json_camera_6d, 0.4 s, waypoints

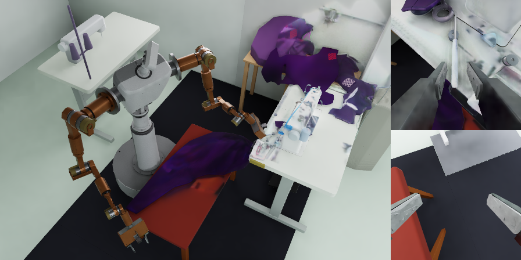R -322 679 1985, 32 87 37, -79 46 -41, 84. L 455 21 2255, 58 44 69, 20 74 -64, 24. Base. Head 50 49. Camera 1763, 0 -65 -76
{"right": {"position": [-0.322, 0.679, 1.985], "rotation": [0.529, 0.163, -0.833, -0.787, 0.462, -0.409], "gripper": 0.084}, "left": {"position": [0.455, 0.021, 2.255], "rotation": [0.791, -0.507, -0.344, 0.197, 0.742, -0.640], "gripper": 0.024}, "base": [0.000, 0.000, 0.000], "head": [0.869, 0.850]}

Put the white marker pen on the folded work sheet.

{"right": {"position": [-0.322, 0.679, 1.985], "rotation": [0.529, 0.165, -0.832, -0.787, 0.463, -0.409], "gripper": 0.084}, "left": {"position": [0.468, 0.031, 2.271], "rotation": [0.791, -0.505, -0.345, 0.197, 0.744, -0.638], "gripper": 0.023}, "base": [0.000, 0.000, 0.000], "head": [0.866, 0.850]}
